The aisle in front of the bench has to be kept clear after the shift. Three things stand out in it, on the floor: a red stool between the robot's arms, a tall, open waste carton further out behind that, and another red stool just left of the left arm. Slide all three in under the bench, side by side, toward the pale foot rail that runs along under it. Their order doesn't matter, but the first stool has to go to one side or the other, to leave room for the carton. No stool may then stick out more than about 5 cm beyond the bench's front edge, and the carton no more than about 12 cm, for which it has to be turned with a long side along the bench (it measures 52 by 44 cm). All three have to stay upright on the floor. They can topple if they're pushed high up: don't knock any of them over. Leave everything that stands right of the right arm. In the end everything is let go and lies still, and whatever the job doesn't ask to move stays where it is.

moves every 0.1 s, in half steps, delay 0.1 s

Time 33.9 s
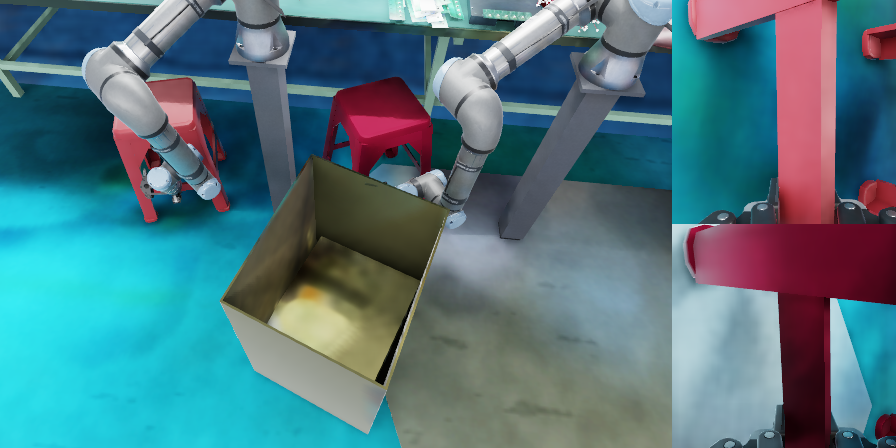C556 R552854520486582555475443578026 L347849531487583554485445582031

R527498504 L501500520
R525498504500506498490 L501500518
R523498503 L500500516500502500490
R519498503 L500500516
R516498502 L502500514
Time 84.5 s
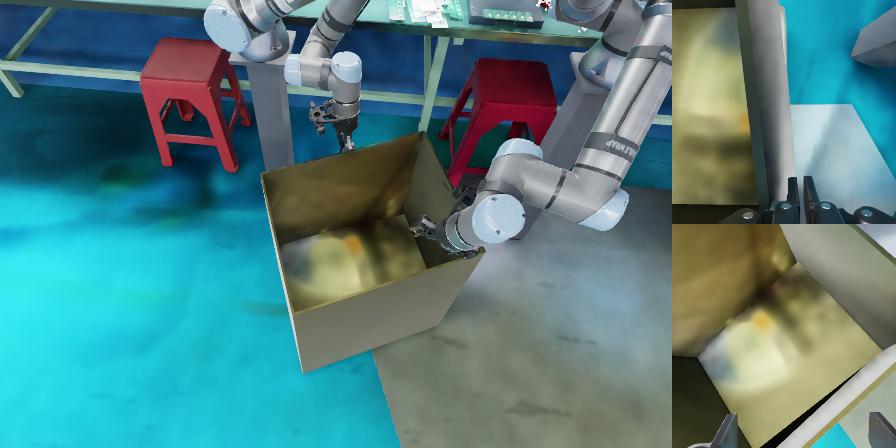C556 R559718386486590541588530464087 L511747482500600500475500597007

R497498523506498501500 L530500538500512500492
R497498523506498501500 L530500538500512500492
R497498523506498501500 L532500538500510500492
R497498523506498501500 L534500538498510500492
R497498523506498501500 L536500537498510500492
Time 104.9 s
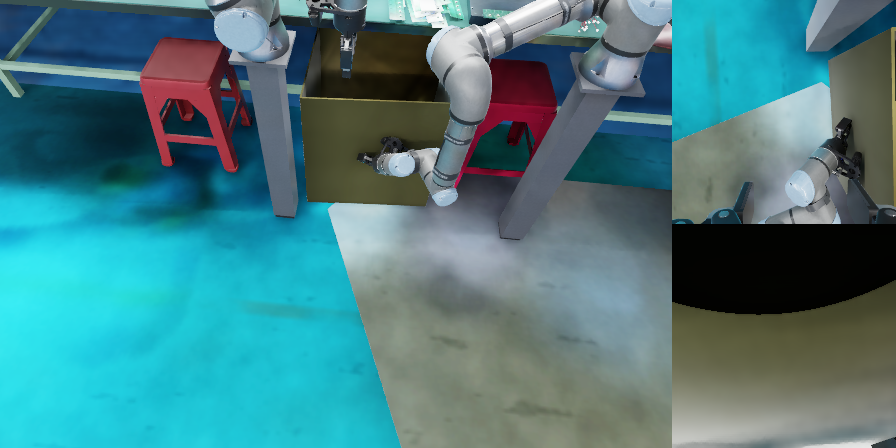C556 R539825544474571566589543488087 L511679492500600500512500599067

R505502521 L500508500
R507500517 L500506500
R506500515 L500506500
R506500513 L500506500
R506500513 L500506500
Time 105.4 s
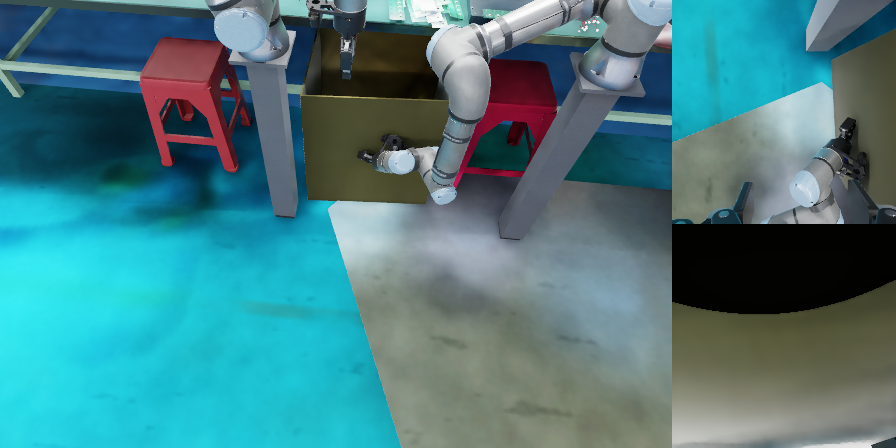C556 R539825547474571566589543488087 L511680492500600500512500599067

R506500511 L500506500
R506500511 L500506500
R506502511 L500506502
R508502511 L500506502
R507502509 L500506502
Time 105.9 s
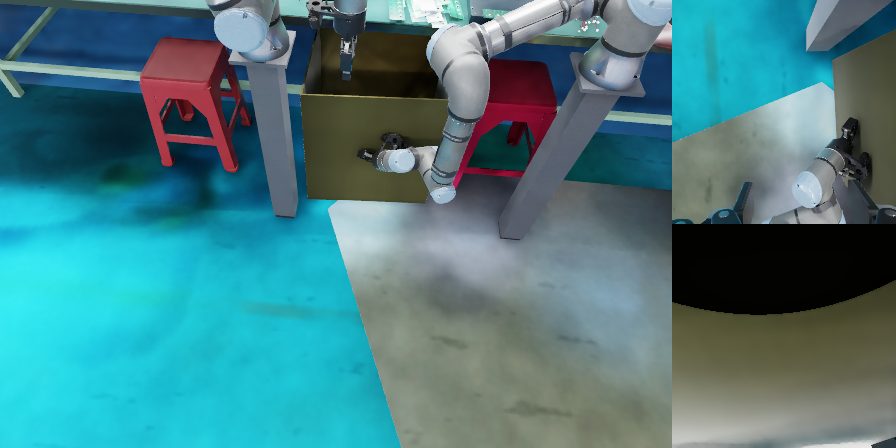C556 R539825548474571566589544488087 L511681492500600500512500599067

R507500509 L500506500
R508500511 L500506500
R507502509 L500506500
R505502509 L500506500
R505500509 L500506500
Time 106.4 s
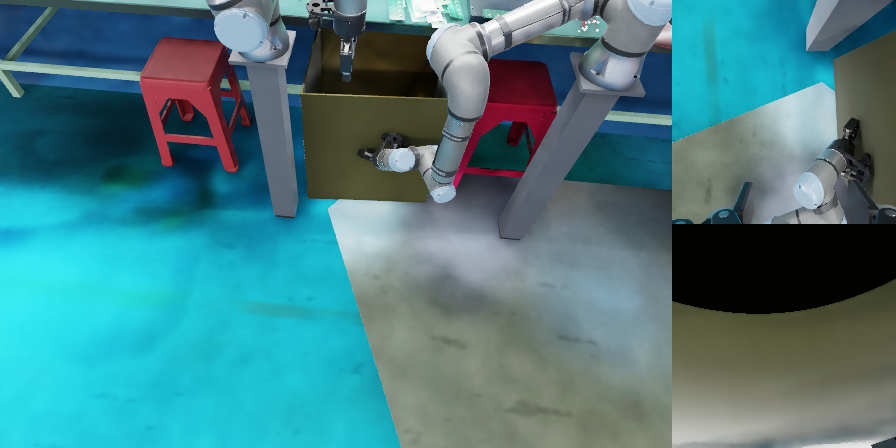C556 R539825549474571566589544488087 L511682492500600500512500599067

R505500509 L500506500
R505500509 L500506500
R505500509 L500506500
R506500511 L500506500
R508500513 L500506500
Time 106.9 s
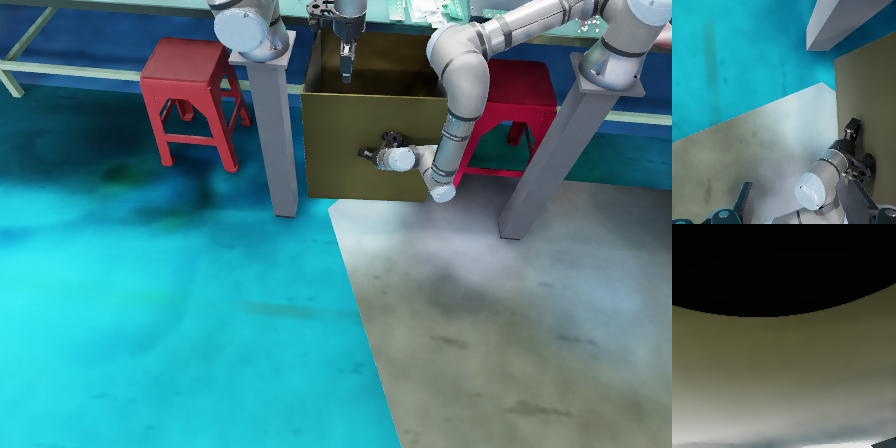C556 R539825549474571566589543488087 L511683492500600500512500599067

R508498511 L500506502
R508498511 L500506502
R508498511 L500506502
R507496509 L500506500
R507496509 L500506500
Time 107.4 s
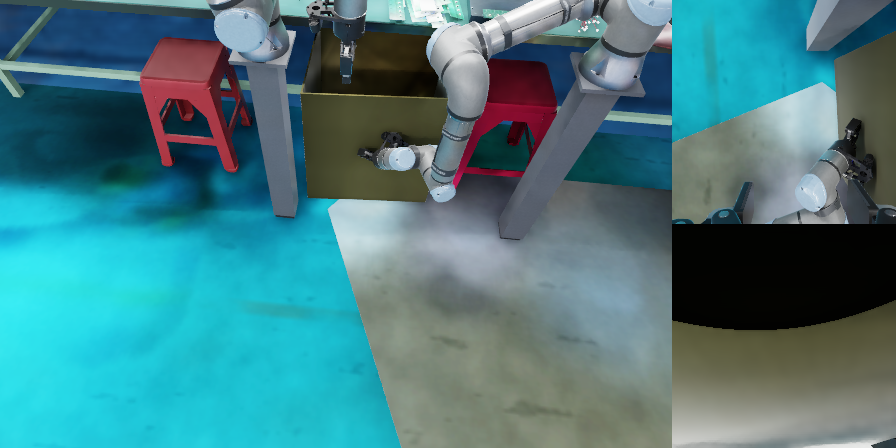C556 R539825549474571565589544488087 L511684492500600500512500599067

R500500500500500500500 L500500500
L500500500
R500500498
R499502496
R499502494
R501502494
R501502494
R501502494
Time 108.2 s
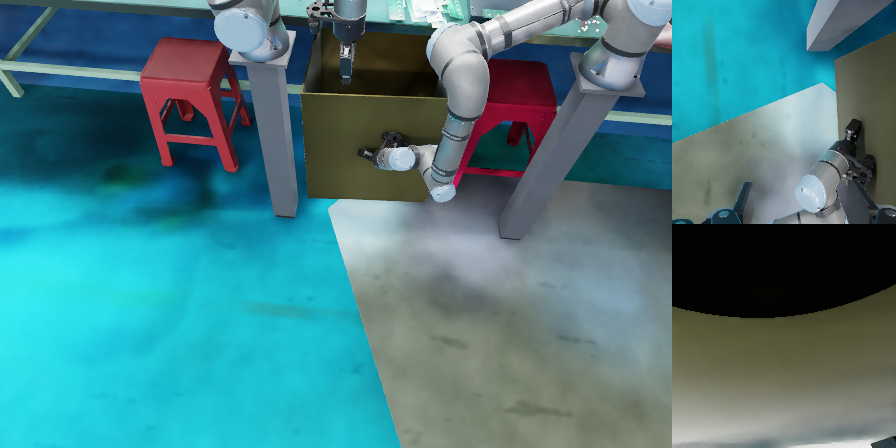C556 R539825549474571565589544488087 L511684492500600500512500599067

R501502496
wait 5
R496464472
R494430444
R488394419
R483370399
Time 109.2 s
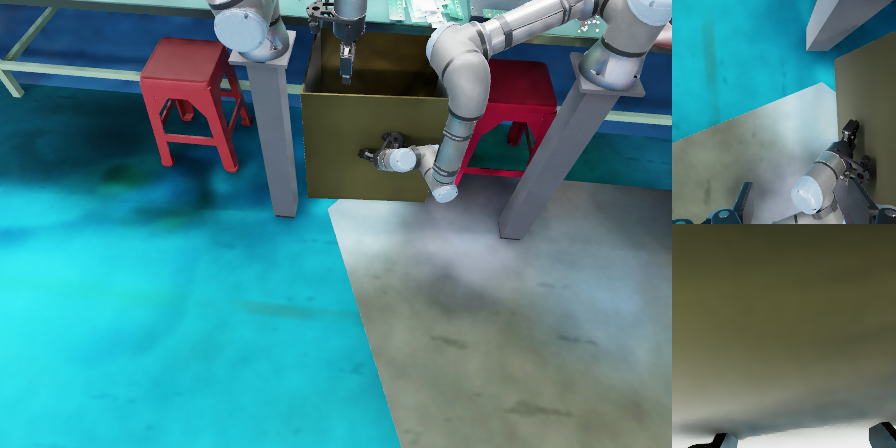C556 R539822546474571565589543488087 L511684492500600500512500599067

R484360391
R487388413
R487386411
R491418437
R492442457
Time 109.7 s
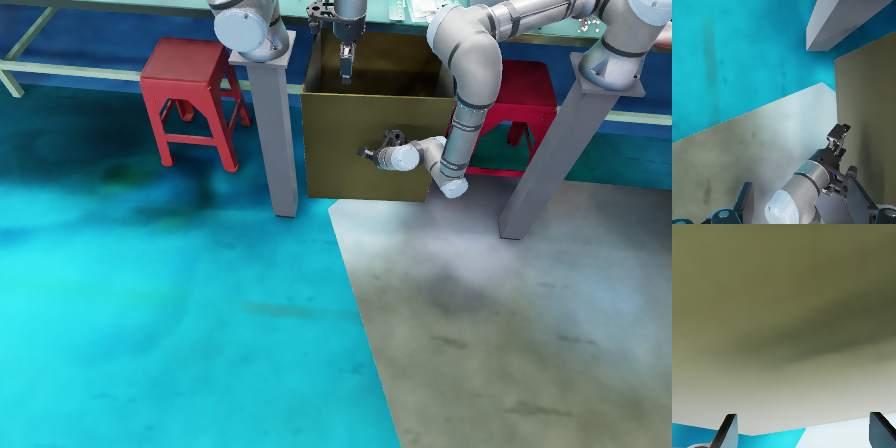C556 R537805532474571565589543488087 L511684492500600500512500599067

R494464475
R496480486
R495488495
R495492497
R496496499
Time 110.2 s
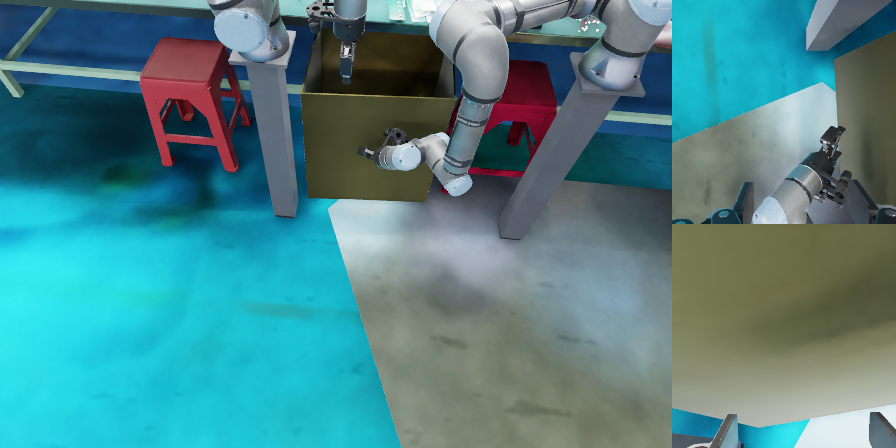C556 R537799528474571565589543488087 L511684492500600500512500599067

hold
hold
hold
hold
hold
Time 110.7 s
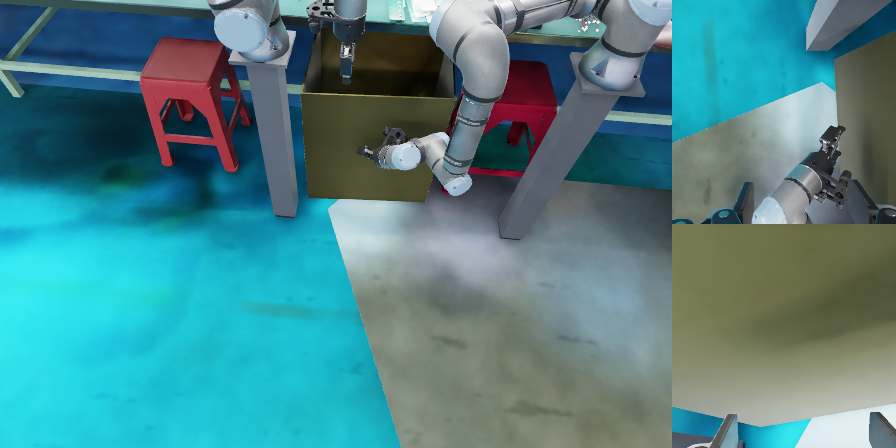C556 R537799527474571565589544488087 L511684492500600500512500599067

hold
hold
hold
hold
hold
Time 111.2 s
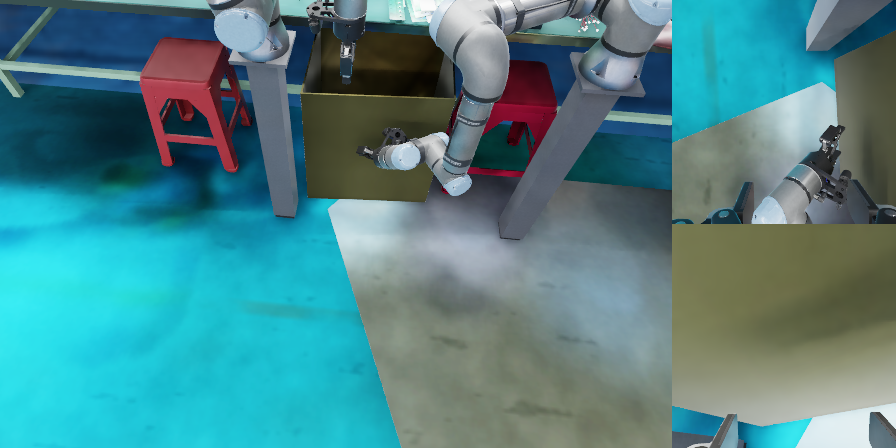C556 R536799527474571565589544488087 L511684492500600500512500599067

hold
hold
hold
hold
